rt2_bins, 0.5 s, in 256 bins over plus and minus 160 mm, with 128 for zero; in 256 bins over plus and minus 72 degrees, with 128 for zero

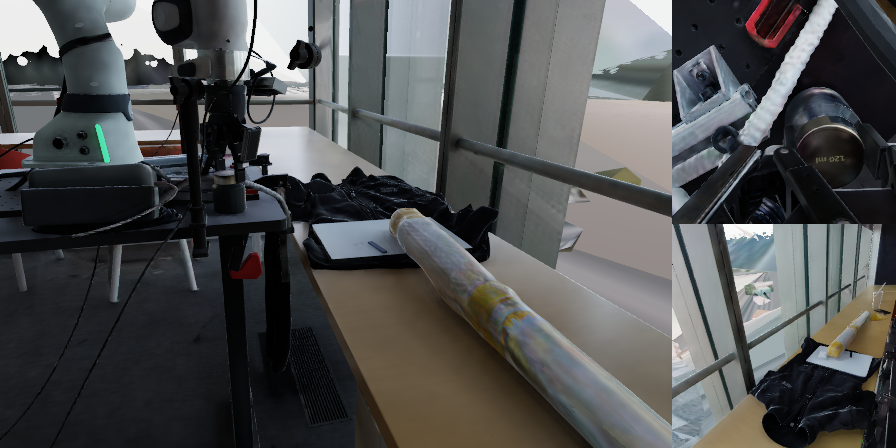R 248 -204 172, 0 0 -100, 67 -74 0, 47. Camera 243 -1041 357, 23 92 -32, 97 -24 1

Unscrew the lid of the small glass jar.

0 128 127 128 128 128 122 89
